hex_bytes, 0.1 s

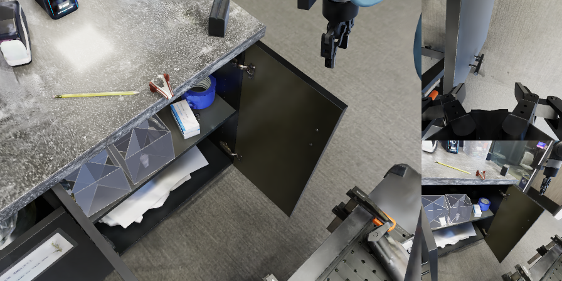R 296 708 651, 16 97 -18, 54 7 84, 70. Camera 714, 0 86 50, 100 0 0

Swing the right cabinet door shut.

80080080080080080038D
